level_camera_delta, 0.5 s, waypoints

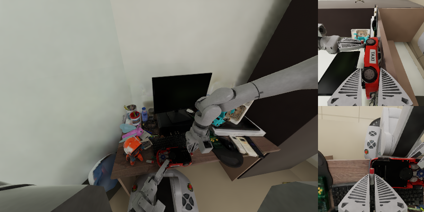R 198 543 320, 0 100 6, -99 1 -12, 12. L 42 600 260, 61 -1 79, 1 100 1, 52. Base. Camera 645, 0 55 84, 100 1 0

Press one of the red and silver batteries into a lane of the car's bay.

R493506500500500500488 L500502500500500500461 B500500500
